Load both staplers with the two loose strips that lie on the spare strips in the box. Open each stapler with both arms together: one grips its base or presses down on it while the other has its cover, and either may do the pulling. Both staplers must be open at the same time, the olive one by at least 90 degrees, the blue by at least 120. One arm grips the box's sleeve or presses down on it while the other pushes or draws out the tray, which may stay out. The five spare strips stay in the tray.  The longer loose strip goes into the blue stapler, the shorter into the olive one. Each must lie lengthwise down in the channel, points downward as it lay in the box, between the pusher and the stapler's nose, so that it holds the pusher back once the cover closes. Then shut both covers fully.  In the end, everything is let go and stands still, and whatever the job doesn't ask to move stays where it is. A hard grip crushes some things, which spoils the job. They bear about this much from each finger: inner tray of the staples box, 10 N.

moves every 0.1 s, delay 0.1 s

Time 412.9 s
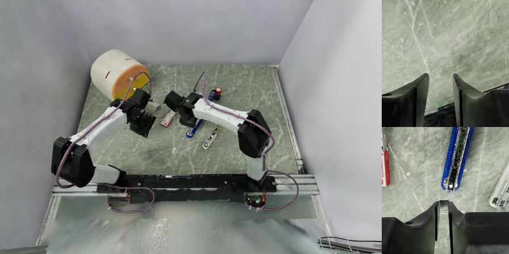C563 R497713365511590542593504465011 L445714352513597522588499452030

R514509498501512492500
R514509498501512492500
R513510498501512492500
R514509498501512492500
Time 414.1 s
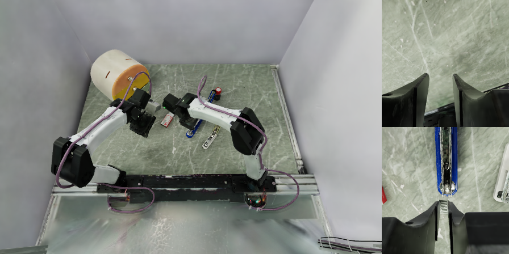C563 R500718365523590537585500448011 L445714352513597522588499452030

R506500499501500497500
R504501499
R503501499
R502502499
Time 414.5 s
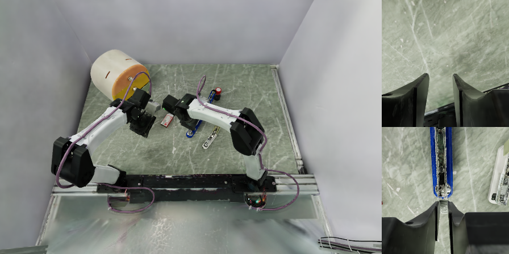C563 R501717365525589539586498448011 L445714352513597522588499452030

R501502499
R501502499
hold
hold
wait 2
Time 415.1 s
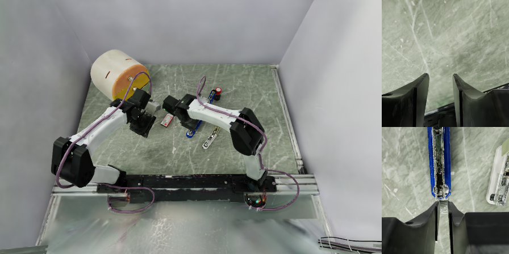C563 R501718364526589538586497448011 L445714352513597522588499452030

hold
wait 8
R496499495
R493499492
R492499490
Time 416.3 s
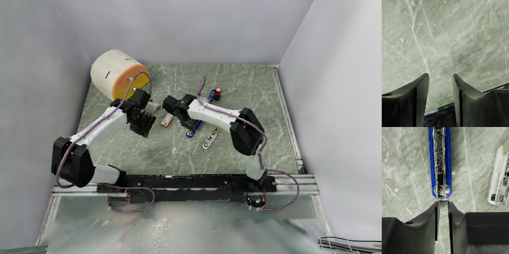C563 R501718364525589538585498448011 L445714352513597522588499452030

R490499489
R490498488
R491498489
R491498489
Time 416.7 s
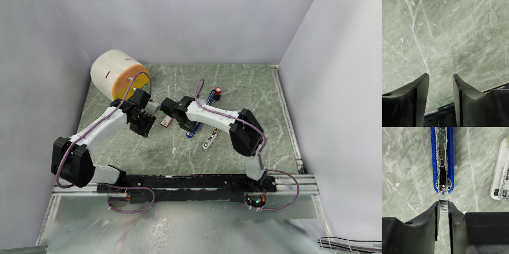C563 R499718362524589539586499448011 L445714352513597522588499452030

R492498491499499499500
R493498494
R495499496
R496499497
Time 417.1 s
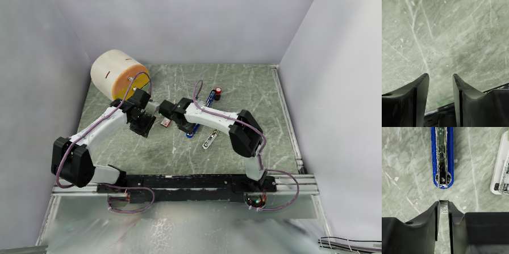C563 R498718360524589539586499449011 L445714352513597522588499452030

R495499498
R495499498
R496500498
R499502497
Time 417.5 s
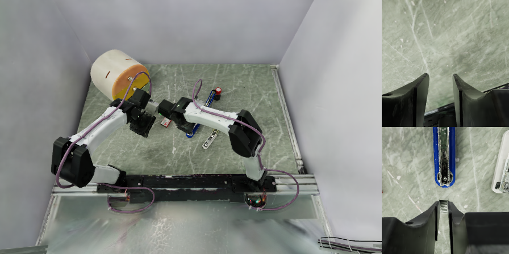C563 R497717360524589539586499449011 L445714352513597522588499452030

R501502498
hold
hold
hold
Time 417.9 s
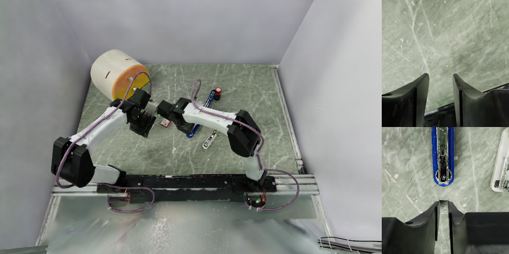C563 R497718359525589538586498449011 L445714352513597522588499452030

hold
R504502509
R508505518501500502500
R511507524502500502500
R513509527502500503500
R514509524
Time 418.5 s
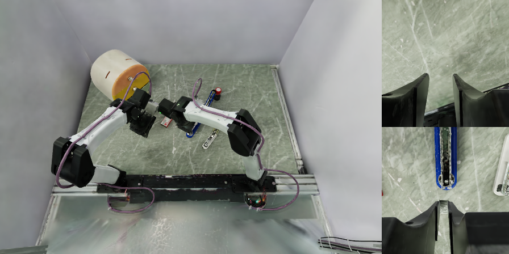C563 R498719363524589539586499448011 L445714352513597522588499452030

R511507520
R508505516502498502500
R508505513502498502500
R509506512
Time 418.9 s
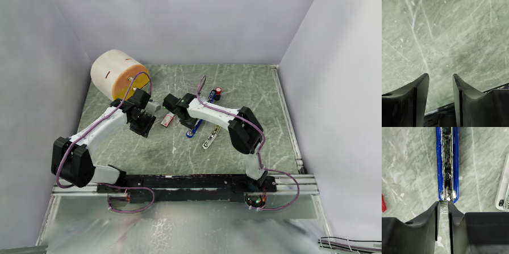C563 R500721368523589539586500448011 L445714352513597522588499452030

R508504511
R507503510
R506505508501500500500
R507506506
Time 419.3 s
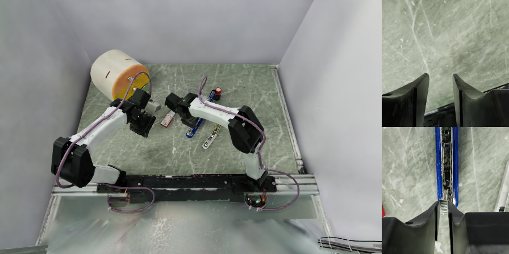C563 R501722370523589539586500449011 L445714352513597522588499452030

R506505505
R506505505
R506505505
R506505505
R506505505
R506504504
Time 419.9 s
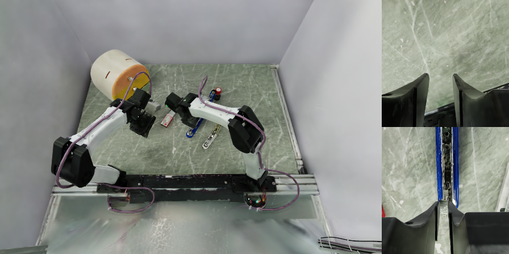C563 R502722370523589539586501448011 L445714352513597522588499452030

R504503502
hold
hold
R500498500
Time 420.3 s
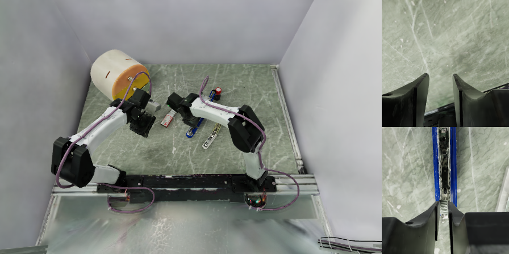C563 R503723371524589539586500448011 L445714352513597522588499452030

R500498500
R501498500
R501498500
R501498500
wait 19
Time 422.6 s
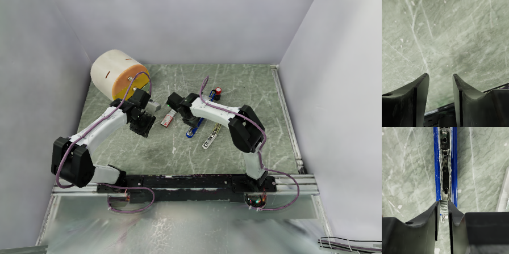C563 R503723371523589540586500448011 L445714352513597522588499452030

hold
R501503499
R501505499499500499500
R501506499
R500507500498500499500
R500509500
R500511499498500498500
R500511499498499498500
R500510499498500498500
R500510499498500498500
R500510500498500498500
R500510500498500498500
R500510500498500498500
R500510500498500498500
R500509500
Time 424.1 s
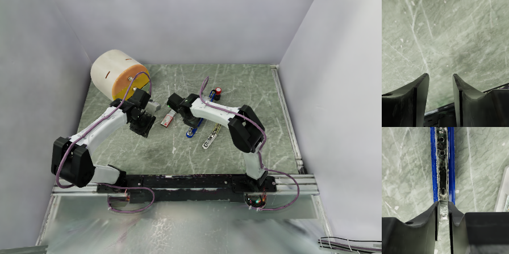C563 R504725370525589539586499449011 L445714352513597522588499452030

R499506500
R499503500
hold
hold
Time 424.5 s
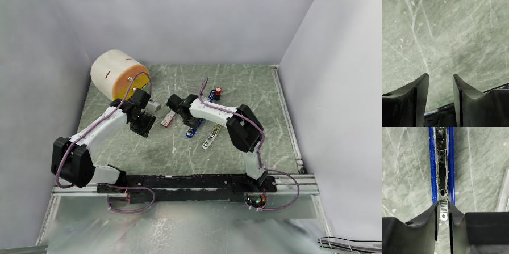C563 R504726370525589538586498449011 L445714352513597522588499452030

hold
hold
hold
hold
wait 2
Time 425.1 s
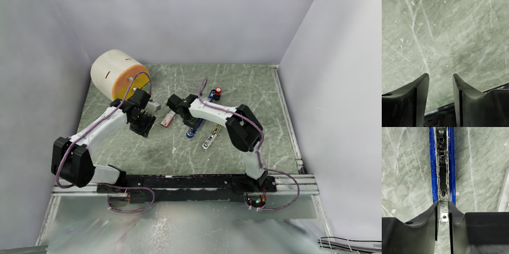C563 R504727371526589538586497449011 L445714352513597522588499452030

R499498500
R499497500
R498498500
R498498501
R498498501
R499498500
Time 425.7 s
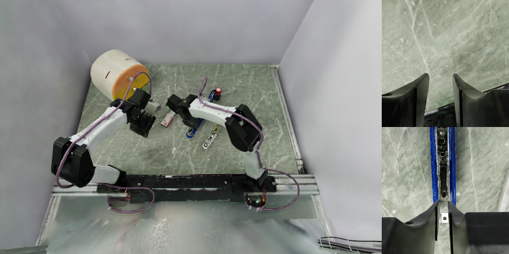C563 R503726371525589538586498449011 L445714352513597522588499452030

hold
hold
R500499499500500500510
R500499499500500500510
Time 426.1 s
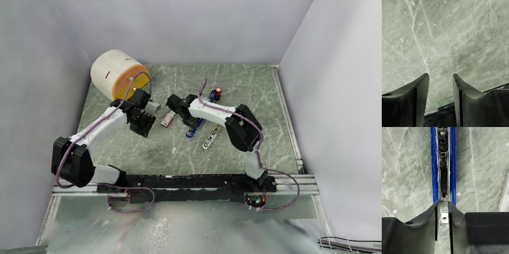C563 R503726371525589538586498449012 L445714352513597522588499452030

R500499500500500500508
hold
hold
hold
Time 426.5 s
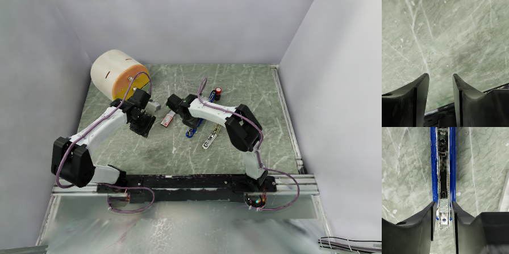C563 R503726371526589538586497449020 L445714352513597522588499452030

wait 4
R499496500500500501500 L500502486507500497508
R499492500501500502500 L500504473513500493508
R498488501502500503500 L512506467519500489514
R498485501503500504500 L528502474524500486509
R498481501503500505500 L544501492526499485514
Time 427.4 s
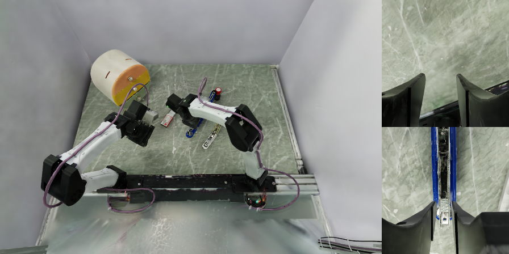C563 R503726371525589538586498449020 L445716342518594531587500450042

R497477501504500506500 L550505502525497484509
R497477501504500505500 L537502510519494487506
R497475501504500506500 L538498516520492486509
R497475502505500506500 L542494520522492484508
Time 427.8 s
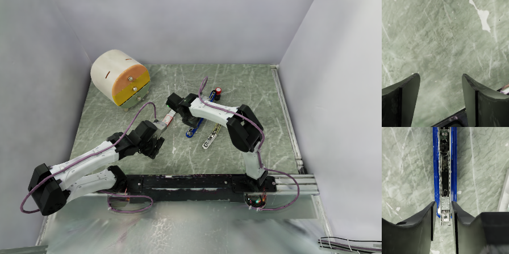C563 R503724371524589539586499449020 L456720337529584546584501445054

R498477502504500506500 L535494518519493486506
R498465505504500505509 L537495517519495486509
R499454509503500504509 L538493521520493485509
R500454509503500504507 L535493519519494486506
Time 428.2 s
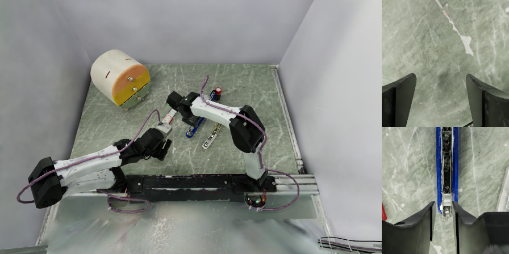C563 R502720372522589541586502449025 L466722339535573558585502447066

R511462518502499503509 L536493519519496486500
R524476523500499500509 L535488523519495484500
R530479532499499500507 L537487525520495484500
R528478538500499502509 L538487524521497484500
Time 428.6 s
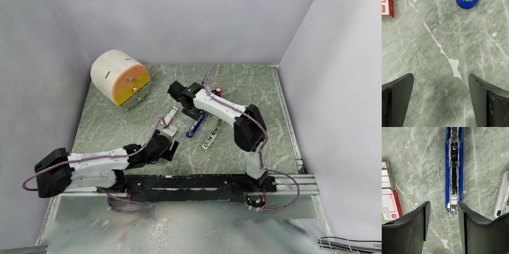C563 R506710380522588542585504447037 L475725342540560569585503448070

R525480539501498502509 L538484525521498483500
R523487536500496501507 L537482527522498483500
R515495523499496500500 L529478523518498485500
R515498524498496500509 L527477520517498486500
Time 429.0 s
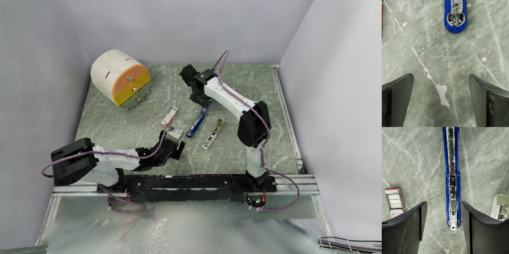C563 R515704392521588543584507446045 L484727347544547576586504448070

R515497528498496500509 L524476518516499486500
R519493536499496501507 L524480517516499487500
R516494529 L517485512513499490500
R518496527 L512482509510499491500
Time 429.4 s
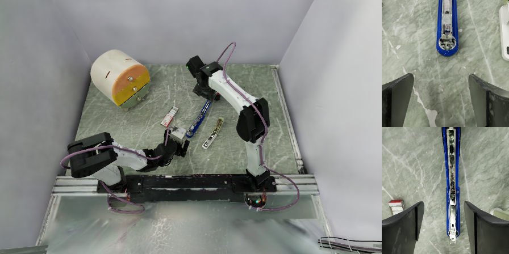C563 R520702401521588543584506447054 L490726351547536581586503449070

R516495526499497500500 L507480506508499492500
R514494529499496501500 L504482505506499494500
R514496526499497501500 L502487503504499496500
R514505519 L501490502503499497500
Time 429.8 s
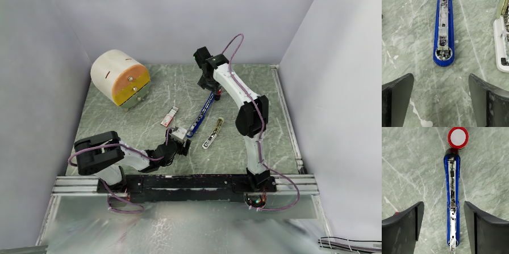C563 R524701408520588543585506447054 L491724352548530582586501449070

R509512512 L501492502503499498500
R503515508499497501500 L501494501
R500516508 L501496500
R500517509
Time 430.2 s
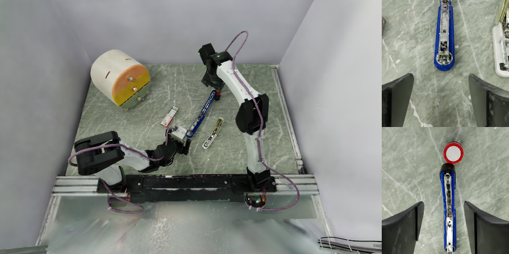C563 R528702411520589542585505448054 L492722353548527583586501450070

R501517509
R501516510
R501517510
R501517510
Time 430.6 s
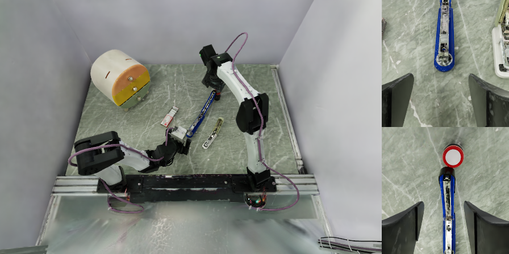C563 R529705413520589542586505448054 L492721353548527584587501450070

R500515509
R499512507
R499509506
R499508505
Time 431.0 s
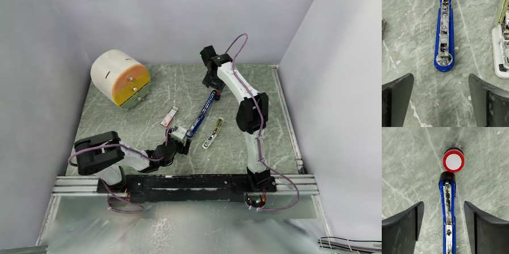C563 R529706414520589542586505449054 L492721352548527584587501450070

R499508504
R499508504
R499507503
R499504503
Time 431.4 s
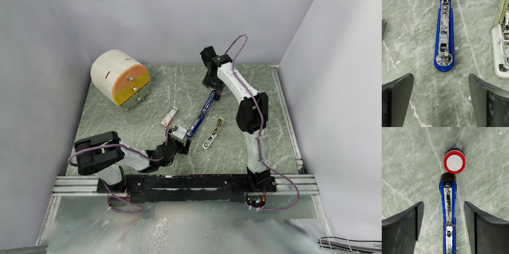C563 R529708414519589542586505449054 L492721352548527584587501450070

R499501503
hold
hold
hold
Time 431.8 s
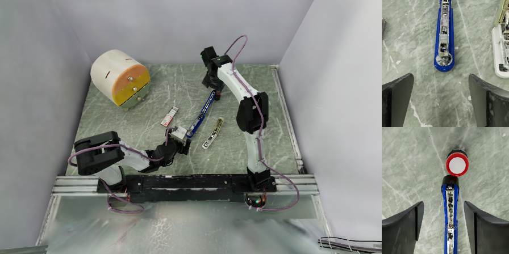C563 R529708415518589543586507449054 L492721352548527584587501450070

hold
R502508500498501499500 L505507507499501500500
R503516501497502498500 L509514513
R504523501496502498500 L514519519500502499500
R504524502496502498500 L517518522
R504519502497502499500 L519506520502503496500
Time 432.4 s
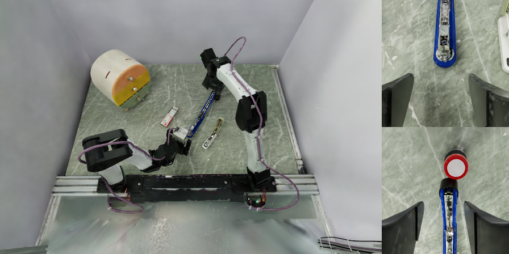C563 R530714415520590539586503449054 L492730355547532582586504449070

R503514502498502499500 L520497519503503494500
R502512501 L519494517503502494500
R500512499498501499500 L517498516503502495500
R500512499 L513501514502501496500
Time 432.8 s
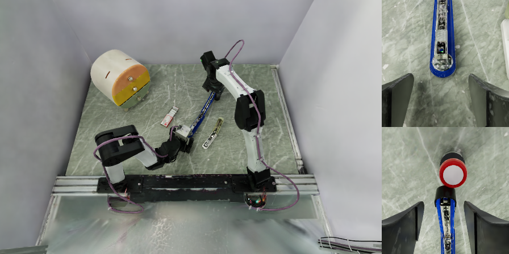C563 R530718415521591537585501448054 L496731358549530582585502448070

R500511500498501499500 L511500513502501497500
R500510500 L510498513502501497500
R500509499498501499500 L511497513503501497500
R500509499 L510499513502500497500
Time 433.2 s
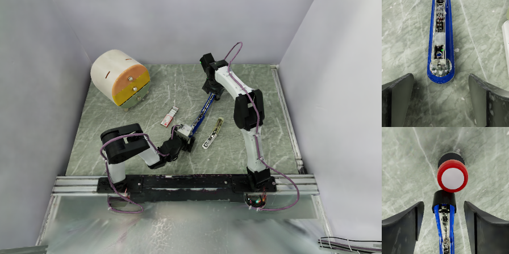C563 R530721415522591535585499448054 L497732360550530581585501448070

R500506499 L509500511502500498500
R500503499 L507498509502500498500
L505498508
L505498507
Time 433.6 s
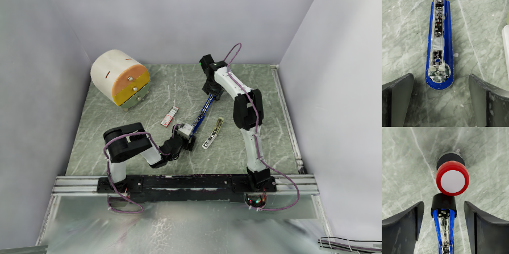C563 R531723415522591534585498448054 L498732361550529582585501448070

L505498507
L505498507
L504498507
L502498505
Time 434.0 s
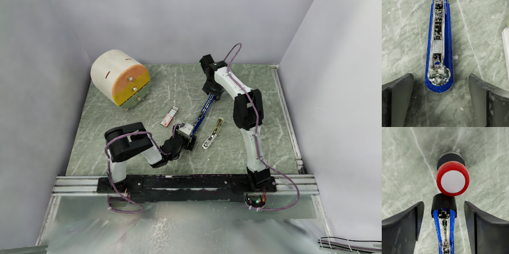C563 R531723415522591534585498448054 L499732362550528582585501448070

L501498502
hold
hold
hold
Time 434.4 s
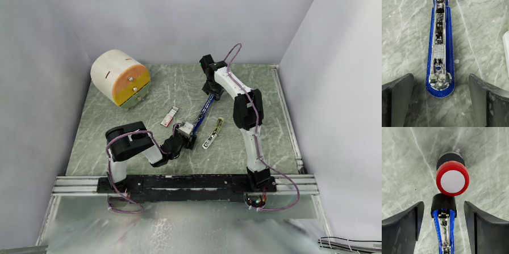C563 R531723415522591534585499448054 L499732363550527582585501448070

hold
R500500499499500499494 L501501499500500500494
R500500499499500499494 L501501499500500500494
R500499499499500499488 L501500499500500500488
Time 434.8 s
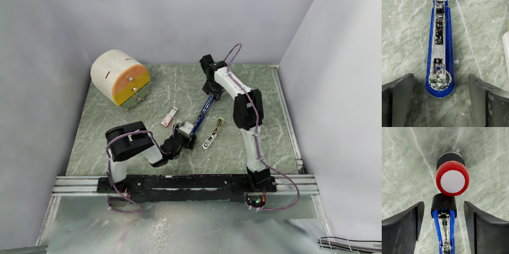C563 R531723415523591534585498447049 L499732363550527582585501448064

R501499500500500499488 L500500499500500500488
R500499501500500499488 L501500499500500500488
R500498502501500500488 L500500500500500500488
R500498502501500500488 L500500500500500500488
